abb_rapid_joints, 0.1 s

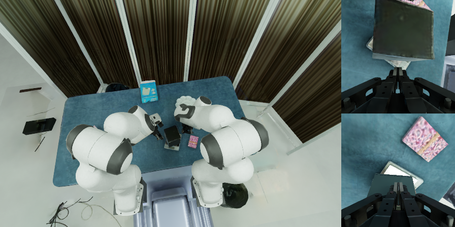R joints 0 -12 13 -164 41 143 6, 314 -132 116, -11 33 -94, -96 -30 1, 1. L joints 4 -7 -35 -161 -59 145 45, 288 24 104, -16 -41 -90, -90 -30 30, 1. Camera -179 -17 1233, 50 -3 -87, -8 -100 -1
T_ROB_R: MoveAbsJ [0.4,-11.9,13.0,-163.9,40.5,143.3,6.5], vmax, fine, tool0;
T_ROB_R: g_MoveTo 1.4;
T_ROB_L: MoveAbsJ [3.8,-7.2,-34.6,-160.6,-58.9,144.5,44.7], vmax, fine, tool0;
T_ROB_L: g_MoveTo 1.3;

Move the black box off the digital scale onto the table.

T_ROB_R: MoveAbsJ [-0.3,-8.6,12.2,-161.2,40.4,143.2,4.5], vmax, fine, tool0;
T_ROB_R: g_MoveTo 0.0;
T_ROB_L: MoveAbsJ [3.8,-8.0,-34.3,-160.3,-58.9,142.5,45.4], vmax, fine, tool0;
T_ROB_L: g_MoveTo 0.0;
